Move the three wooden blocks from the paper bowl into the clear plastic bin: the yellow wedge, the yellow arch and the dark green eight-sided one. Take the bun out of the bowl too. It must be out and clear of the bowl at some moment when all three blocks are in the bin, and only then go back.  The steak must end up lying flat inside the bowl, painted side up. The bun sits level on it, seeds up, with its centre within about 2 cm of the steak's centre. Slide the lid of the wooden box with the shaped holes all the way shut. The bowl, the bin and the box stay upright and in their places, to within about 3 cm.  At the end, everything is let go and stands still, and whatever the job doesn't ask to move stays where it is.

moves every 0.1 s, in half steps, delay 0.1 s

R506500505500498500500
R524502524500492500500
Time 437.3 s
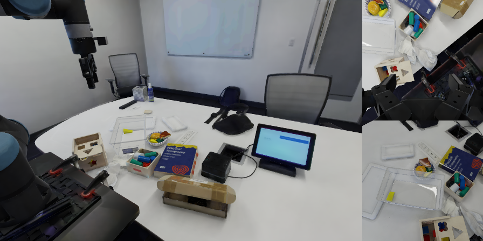C529 R418551408501600499529499404085

R549508550500482500500
R574518579500472500500
R592532601499466501500
R606550624500460503500
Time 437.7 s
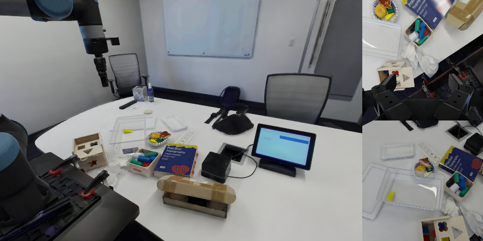C529 R428553418501600499540499408085

R612572641500454503500
R613596652501450501500
R606620657500450500500
R596640656499452501500
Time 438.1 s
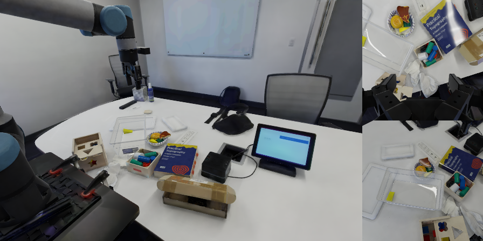C529 R448567444501600500565499424085

R580654649499452501500
R564658635499456501500
R548654617501460501500
R532638595500468503500
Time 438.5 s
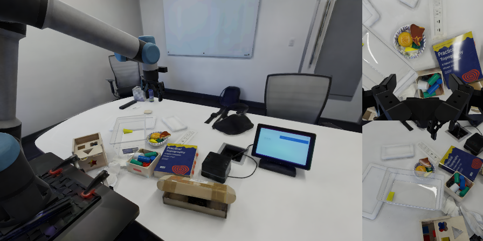C529 R463593470501600500584499445085

R519610569499474501500
R509572541499484501500
R501534517500492500500
R499510504
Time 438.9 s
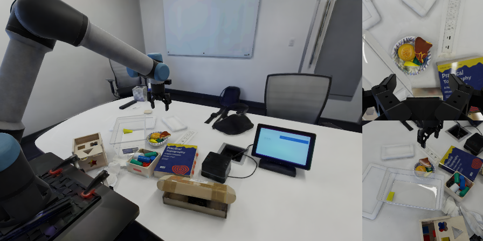C529 R467611482500600500591500458085

R497504500
R499504499
R497504497
R497504497
R499504499
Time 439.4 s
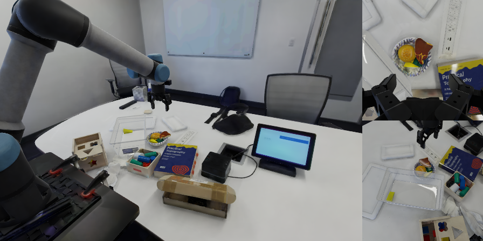C529 R467612482500600500591500459085

hold
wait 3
R505518507497502503500
R518564525492502506500
R532624545485504508500
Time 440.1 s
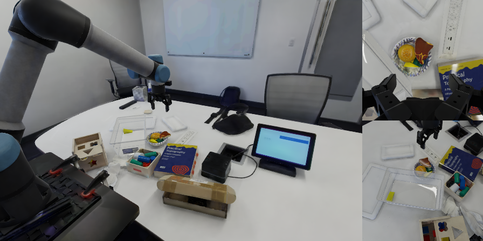C529 R467614483499600499591501458085

R535668554481506509500
R527670544483506509500
R515626528488504508500
R506562511494502503500
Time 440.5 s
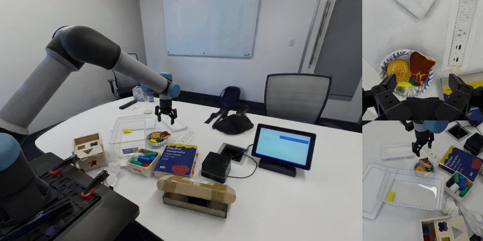C529 R473641491493599489590501456085

R502516504
hold
hold
hold
